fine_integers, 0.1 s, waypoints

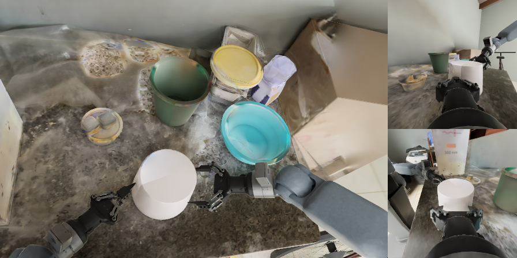R 384 -224 80, 21 79 -58, 97 -26 -1, 98. L 396 -60 85, 63 -76 -14, -77 -64 -1, 0. Camera 144 0 857, 47 -29 -84, -14 -96 25
38409,-22445,8048,-18919,-14477,-9705,9834,39638,-5986,8476,18274,-8702,16000,0

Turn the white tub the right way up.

38506,-21271,8088,-18882,-14490,-9688,9971,39574,-7302,8499,18252,-8654,15971,25
